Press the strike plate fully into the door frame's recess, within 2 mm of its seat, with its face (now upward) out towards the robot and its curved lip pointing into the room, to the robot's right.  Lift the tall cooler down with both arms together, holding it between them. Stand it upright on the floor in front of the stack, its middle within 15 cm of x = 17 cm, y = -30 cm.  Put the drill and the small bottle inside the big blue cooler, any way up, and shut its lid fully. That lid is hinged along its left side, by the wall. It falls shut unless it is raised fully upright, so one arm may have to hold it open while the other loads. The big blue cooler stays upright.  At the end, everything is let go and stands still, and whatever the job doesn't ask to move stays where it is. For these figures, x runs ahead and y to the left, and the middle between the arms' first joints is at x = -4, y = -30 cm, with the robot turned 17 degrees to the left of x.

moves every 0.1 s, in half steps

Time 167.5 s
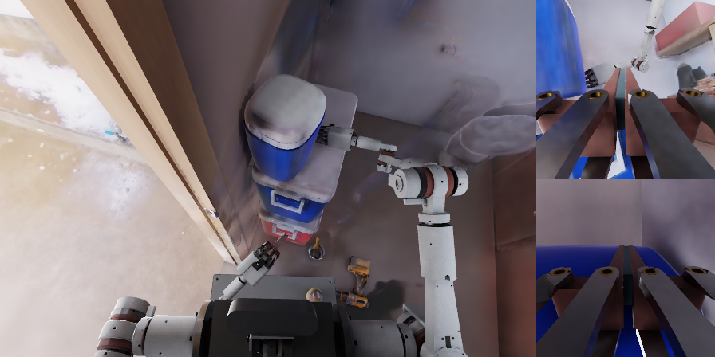C562 R527714414409519536517598491000e598639321 L514731316568457560572523434000e406784200

R503476517
R505476515
R505478515
R505478515
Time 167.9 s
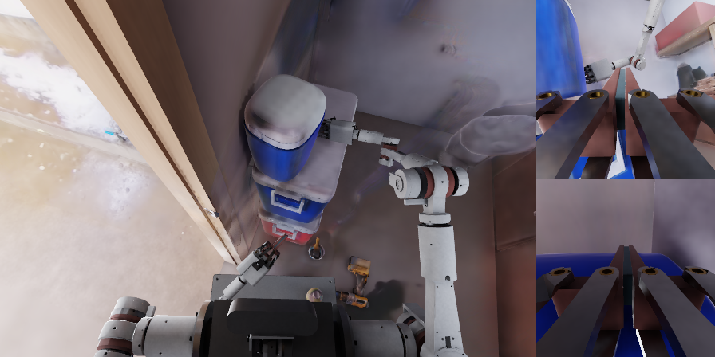C562 R527709417409519536517598491000e598638320 L514731316568457560572523434000e406784200

R503486508
R501496501
hold
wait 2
R497488509499500504500e499504501
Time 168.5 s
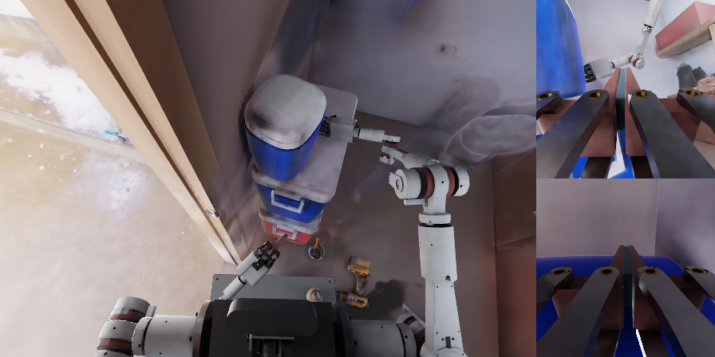C562 R527707418408518536516598491000e598639321 L514731316568457560572523434000e406784200

R497460527499500513500e496516513
R491428544499498524500e494532521
R486408547498492531500e491548533
R486396536498486534500e490556534
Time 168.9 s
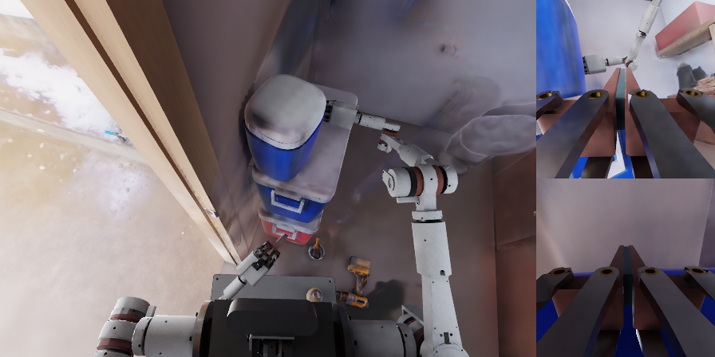C562 R525689426405500531497599490000e597645325 L514731316568457560572523434000e406784200

R482400519497480533500e490558534
R482412502498478528500e490556529
R486434492501480520500e491544522
R490462490500486511500e495528511
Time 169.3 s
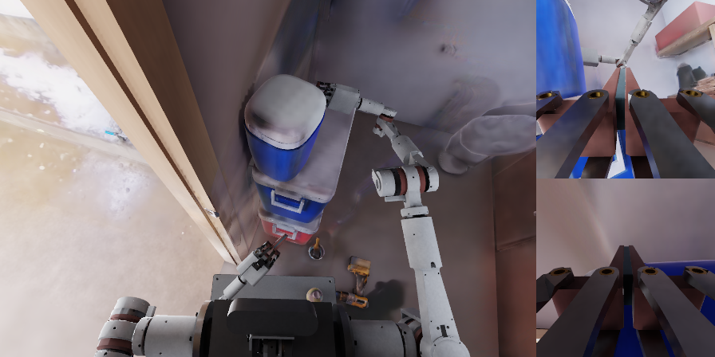C562 R522671426403482517480597487000e595655331 L514731316568457560572523434000e406784200

R496490496e499508504
hold
hold
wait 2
L504498504504498504500e500504508
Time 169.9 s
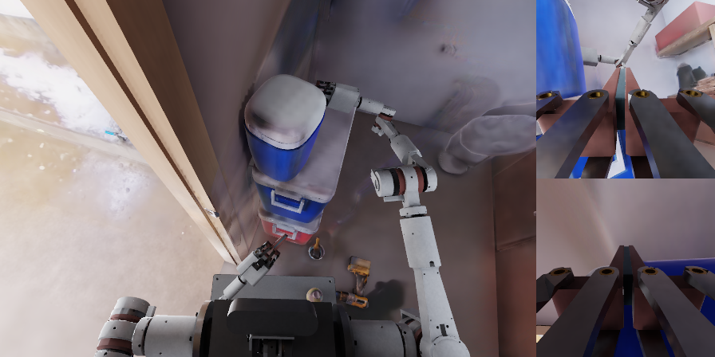C562 R522670426403481516479597486000e595657331 L514731316568458560572524435000e406785202

L510492518513494515500e507514528
L520480538525486526500e514524555
L524466556535478536500e522532581
L522448570542472543500e527534605
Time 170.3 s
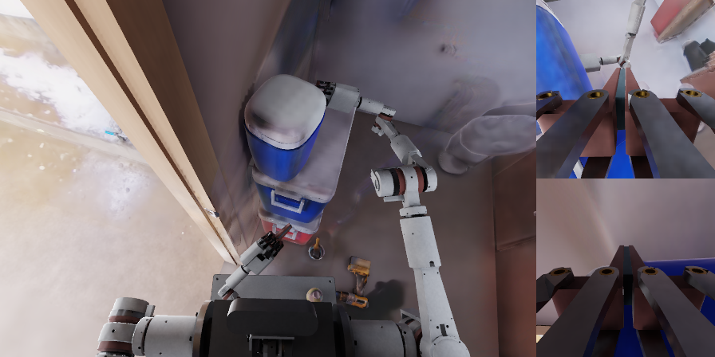C562 R522670426403481516479597486000e595657331 L518728326570462560570554453000e409789215

L511428582551464548500e531530625
L500410588555456549500e533522638
L486394591555450549500e536512646
L471378583555448546500e536500649
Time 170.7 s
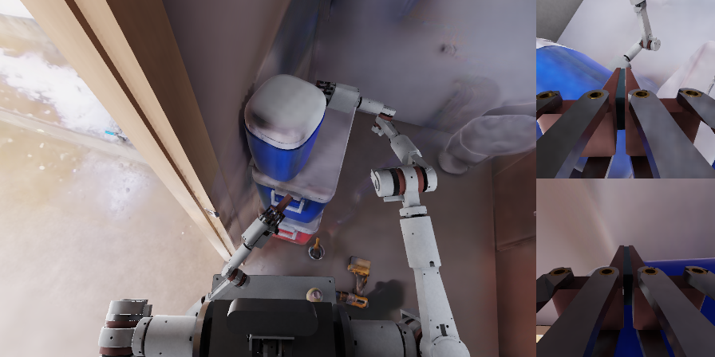C562 R522670426403481516479597486000e595657331 L516709346562462569549587504000e416793243

L461364565552448538500e534488642
L452362551546448533500e532478632
L449370534539452526500e530472616
L450386519530458517500e524472594
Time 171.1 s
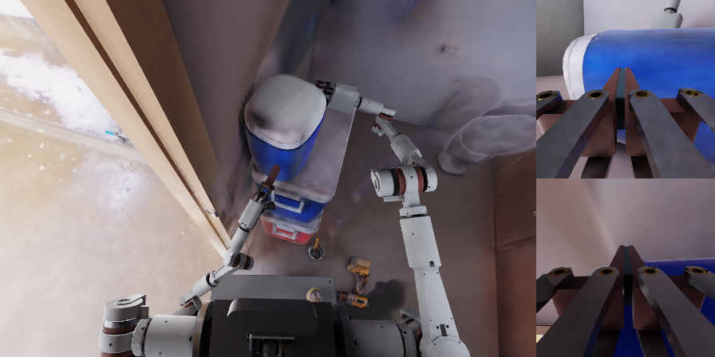C562 R522670426403481516479597486000e595657331 L505682357544452576517588545000e422790268

L463416507522470512500e518476569
L480450501513484507500e510484539
L492480500506494503500e503494514
L499496499
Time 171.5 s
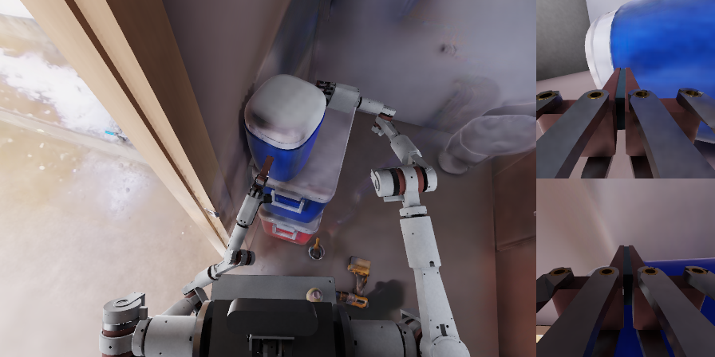C562 R522670426403481516479597486000e595657331 L501673358538448576507584554000e424787277

hold
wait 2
R498500496 L503500506
R495500490 L505500510
R495500490 L505500510
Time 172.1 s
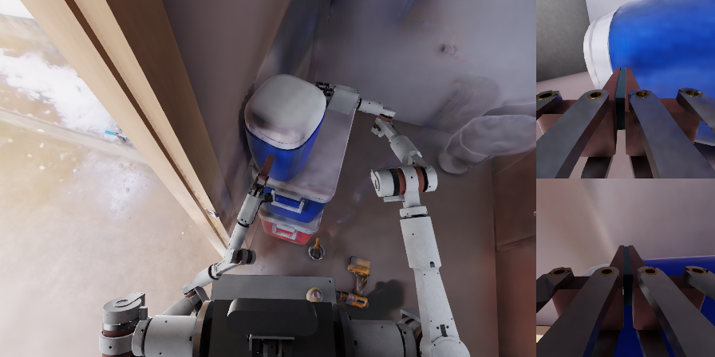C562 R522671425403481516479597486000e594656331 L501673359538448576507584554000e424786278

R495498490 L505500510e483490530
R497500492 L503500508e478488535
R497500494 L504498504
R497500494 L504498504
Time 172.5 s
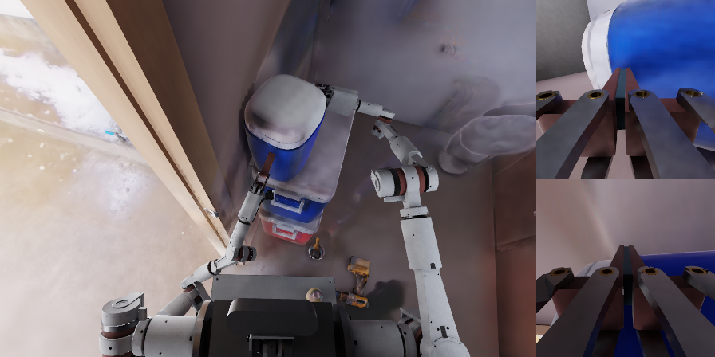C562 R521671423403482516479597486000e594654330 L502672360538447576507584554000e422785282

R497500494 L503500506
R497500494 L503500506e485492522
R497500494e510490495 L502500504e482490527
R497498494e513490495 L503498503
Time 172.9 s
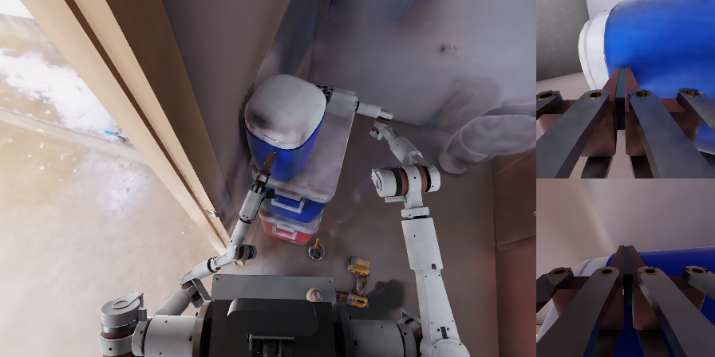C562 R519671422403482516479597486000e594652329 L503672361538447576508584554000e421783285

R500496497 L503500503
R500498497 L502500504
R497500494 L502500504e489492517
R497498494 L502500504e486490520
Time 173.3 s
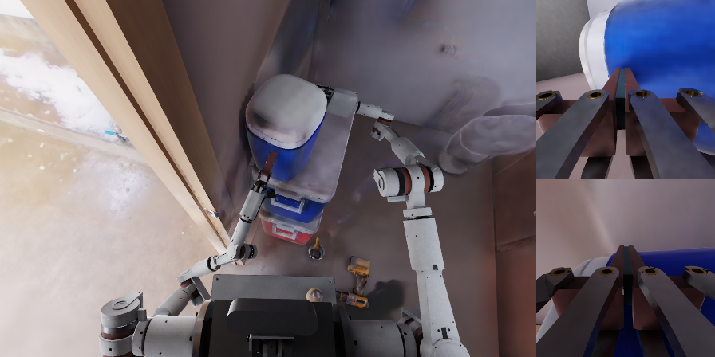C562 R520671422403481517479597486000e595651329 L503672361538447576508583555000e420783287

R498498496 L502498504
R497498494 L503500506
R496498493 L502502507
R497498492 L499502507
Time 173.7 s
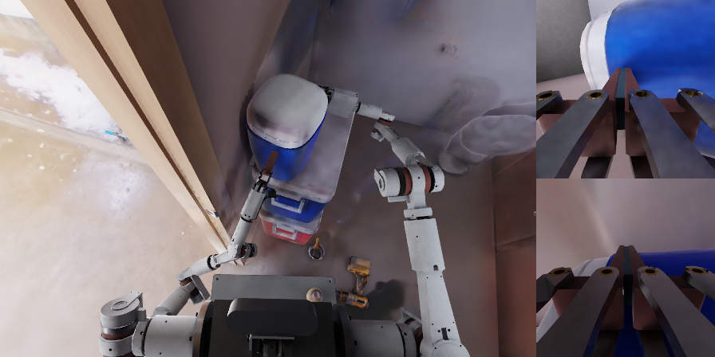C562 R521671422403482518479597487000e595651328 L504671361539446575508583555000e419782289

R497498494 L500502506e489492514
R496498493 L500500506e489492517
R495498490e511492497 L499500507
R496498493e511494497 L499502507
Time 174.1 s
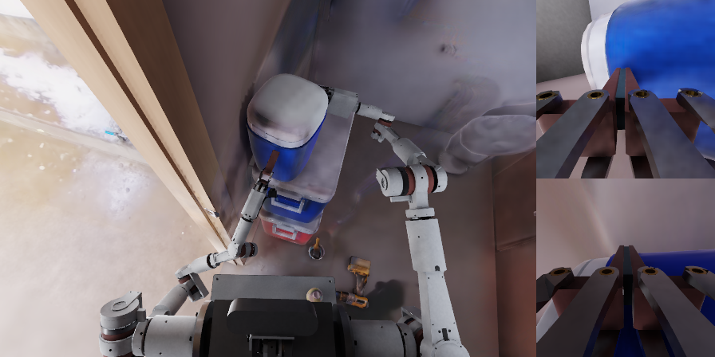C562 R521671422403482519479597487000e596650328 L505671361539446575509583555000e418781291

R497496494 L497502506
R497498494 L497502506
R497498494 L497502506
R496498493 L497504506
R497498492 L497504506
R497498494 L499502504
R497498494 L499502504
R496498493 L497504506
R496498493 L497502506
R497498494 L497502506
R497498494 L497502506
R496498493 L497504506
R497498494 L497504506
R497498494 L497502506
R496494493 L497498506
R496490493 L496494504
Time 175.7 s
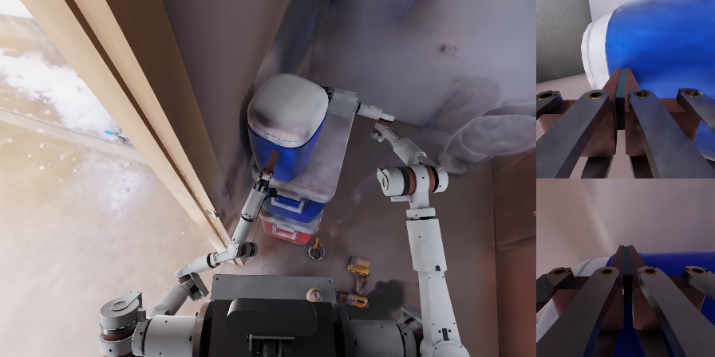C562 R521671422403482519479597487000e596650328 L505670362539446575509583555000e418780292

R498486493 L497490503
R497482494 L499488504
R496478493 L497484506e497484527
R496474493 L497480506e497480533
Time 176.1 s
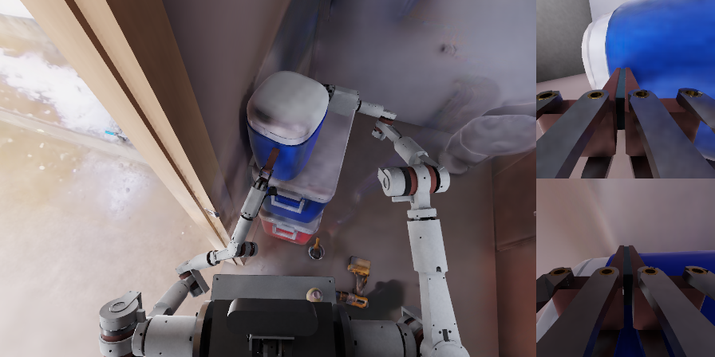C562 R521668422403482519480597486000e596648327 L505667362539446575509583555000e418778295

R502480489 L497486500500502500500
R508488486499500501500 L497494500500504500500
R514490483500502500500e518474484 L496494499500508500500
R518486478e521472481 L496494499501510499500
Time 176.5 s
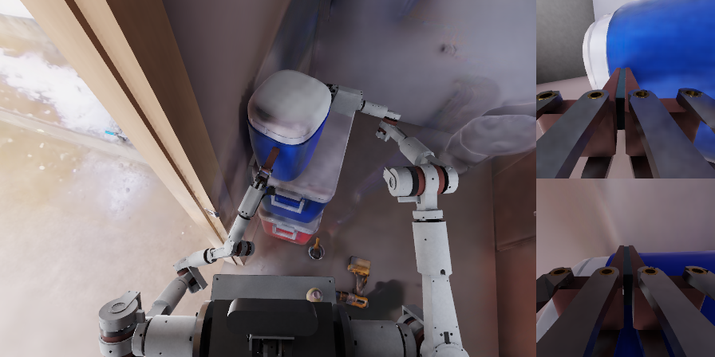C562 R523667420404483520480597487000e598644324 L505665360543446572513583555000e416777298

R519482477499502501500 L496492499501508499500
R512488484 L494496500500506500500e479492513
R512490481 L496498499500506500500e476494511
R516490477501500501500 L499498499501508501500
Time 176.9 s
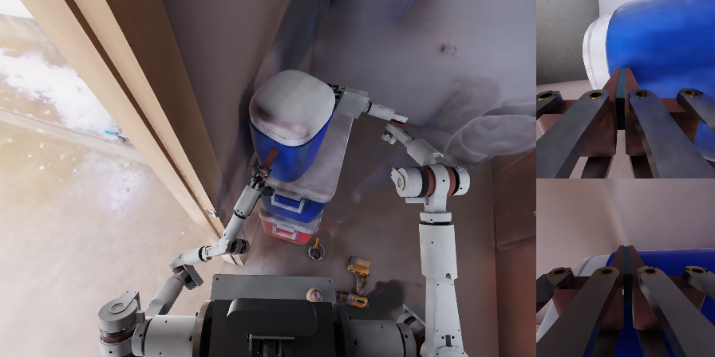C562 R527665417404483522480597488000e601640321 L504663359547445569517582554000e411776299

R518490475 L498498496501508501500
R515492478499502501500 L496500499500508500500
R515494478 L500502497500508500500
R513494474 L503502494501506499500e500508489
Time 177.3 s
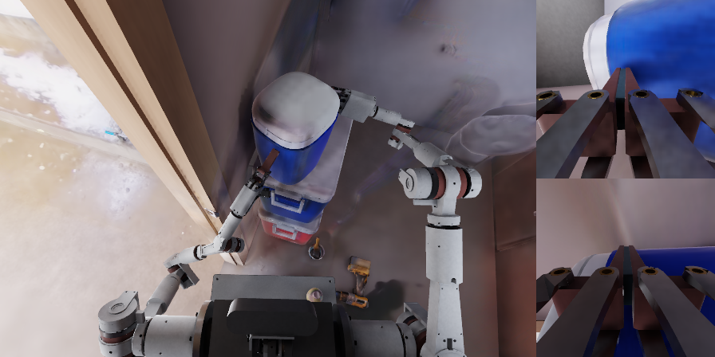C562 R532664413405483524479597488000e602635318 L505662357552444564522581554000e407775300

R516494474 L504502493501504499500e504512484
R516496474501500501500 L503504494501506499500
R508494483 L503504497
R507494481 L501506499500502500500
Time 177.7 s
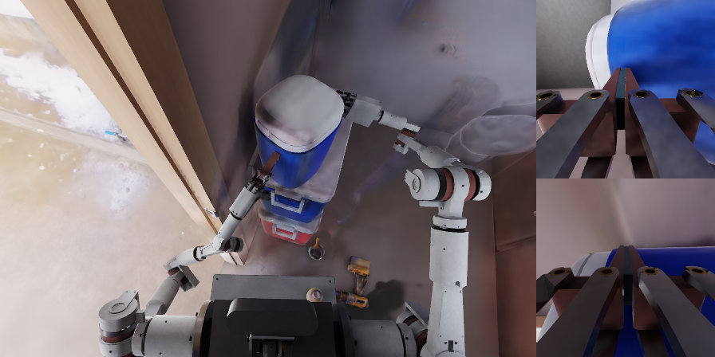C562 R535664410405482525479597489000e604632315 L506662354554442561525580554000e407777298

R512496476 L504504493500504500500
R516496474 L505504494500506500500
R515496475 L505502494501506499500
R508494483 L501504499
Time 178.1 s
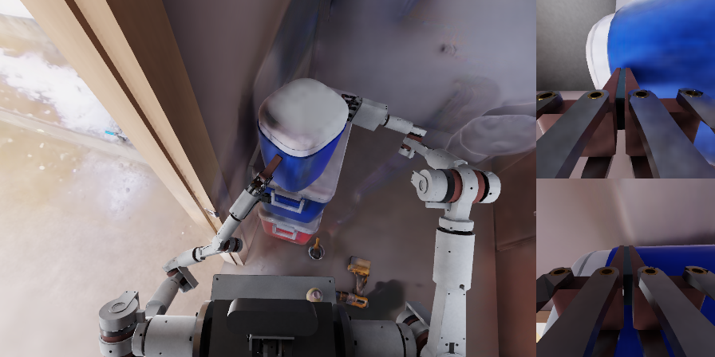C562 R539664406405482525479597489000e606630313 L507662352556441558528579554000e406778297

R505496483500500500500 L500504500500504500500
R506496479 L503504497500506500500
R508494477 L501504496501504499500e502508489
R508496480 L500502497501502499500e504508487
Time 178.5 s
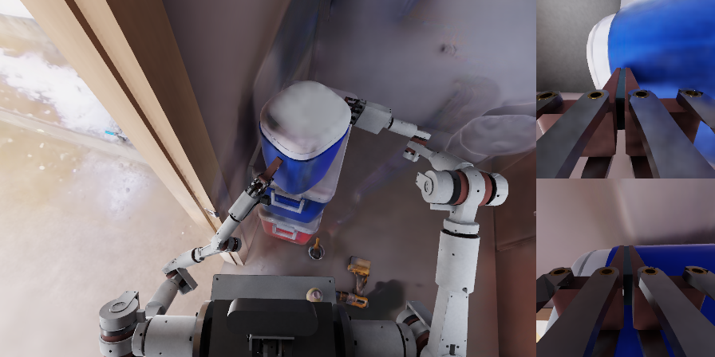C562 R541664403405483526479597490000e607628311 L507662350558439555531578553000e405779295

R505496483 L501504501499502499500
R505494483501500501500 L501504499500504500500
R502496486 L500504500
R500496486 L500504503
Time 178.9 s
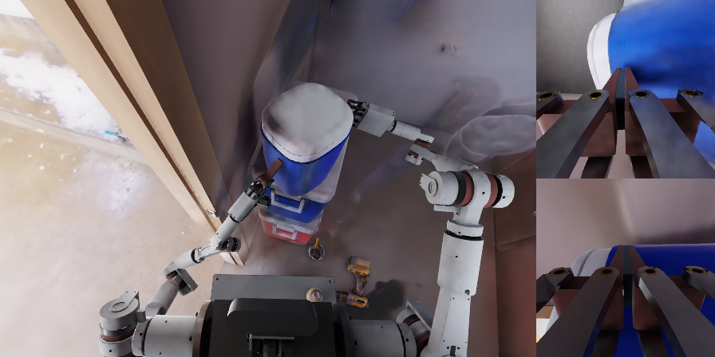C562 R543664401405483527479597491000e608626309 L507662349559439553534578553000e405779294

R502496486 L501502501500502500500
R502496486 L503504500
R501496487 L501504501500502500500
R500496489
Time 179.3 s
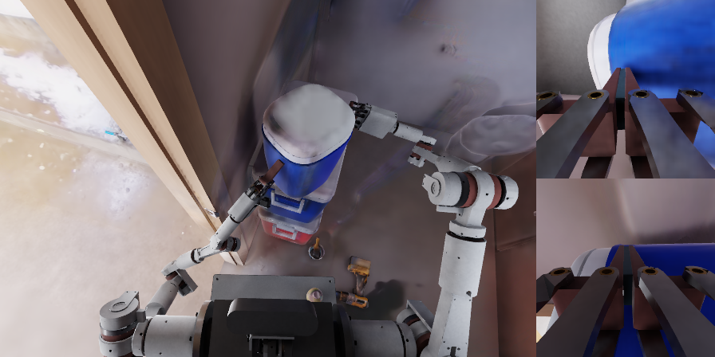C562 R544664399405482527479597491000e609626308 L508662347560438551535578552000e405780294

R500496489 L500504503
R500496489 L500504503500500500500
R498496490 L500502503
R498496490 L500504503
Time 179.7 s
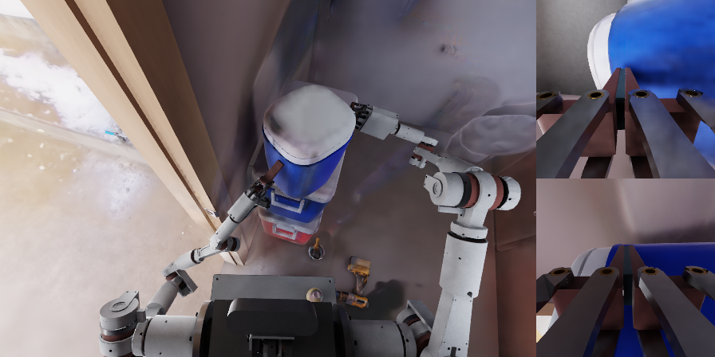C562 R545664398405482527479597491000e609625308 L508662347560438551536577552000e405780293

R498496490 L500504503500500500500
R498496490 L502502504
R498496490499500501500 L502502504499500499500
R498496490 L500504503
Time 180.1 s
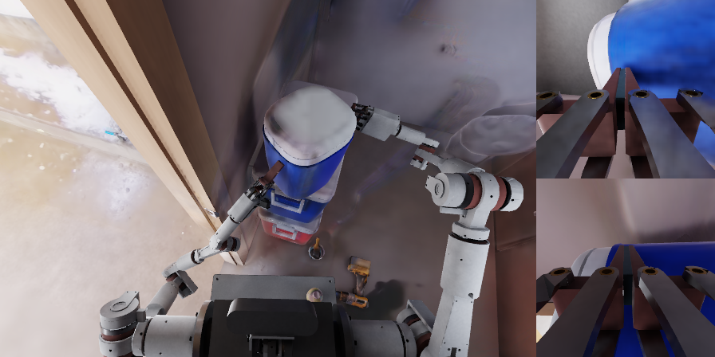C562 R546664397406482528479597491000e610624307 L508663347560438550537577552000e405780292

R497496489 L500504503499502501500
R497496492 L502504504
R497496492 L502504504
R498496490 L500504503
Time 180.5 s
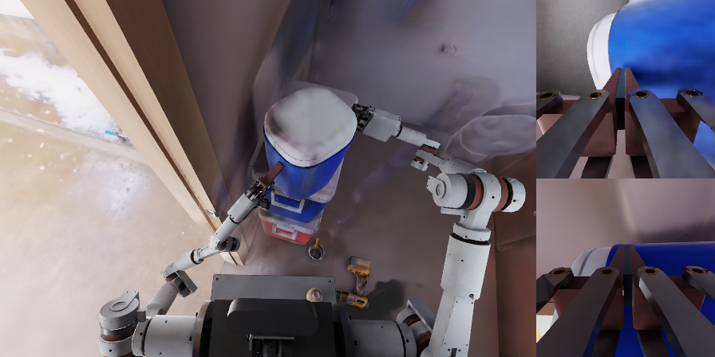C562 R546664396406482528479597491000e610624306 L508663346561438550538577551000e405780292

R498496490 L501502501500500500500
R497496492 L502502504
R496496493 L500504506
R496496493 L500504506
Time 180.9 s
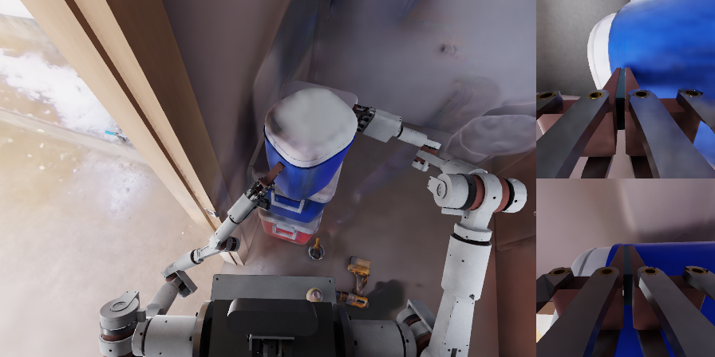C562 R546664396406482528479597491000e610623306 L508663346561438549538577551000e405781292

R496498493 L500504506
R496498493 L500502506
R494496495 L500502506
R494496495 L500504506
R494496495 L500504506
R494496495 L500504506
R496496493 L500502506
R496498493 L500502506
R494496495 L502504504
R494496495 L500504506
R496496493 L500504506
R499496483 L500504497501502499500
R503496473 L500502492503506497500
R506496470501500501500 L500504492500506497500
R505496472 L500506494500506497500
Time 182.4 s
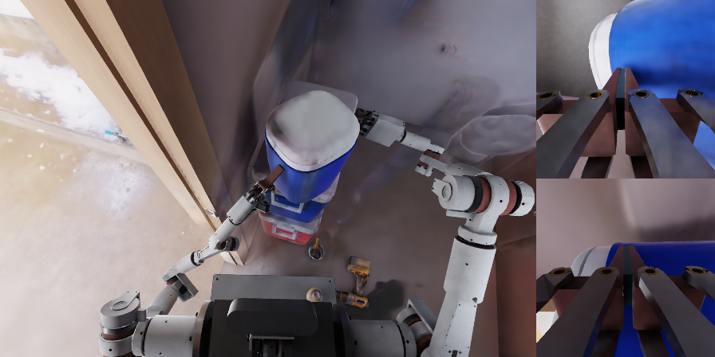C562 R548664392406482529479597492000e611621303 L508663343562436545542575551000e405782289

R505496472 L500504492501506499500
R506496470 L500504492501506499500
R506496467 L500504492501506496500
R505496472499500501500 L500504494500504497500
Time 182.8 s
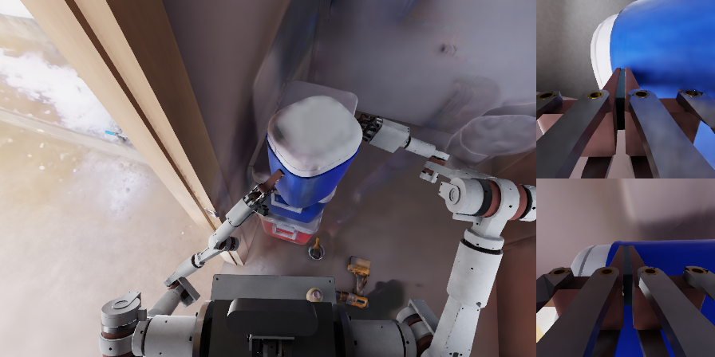C562 R551664386406482529479597492000e612619300 L508663340563433540547574549000e408785283

R502496472 L498506493503506494500e529518461
R500496467 L497504489507508490500
R502496469501498501500 L497506494505506489500
R500496467 L494506495502506489500
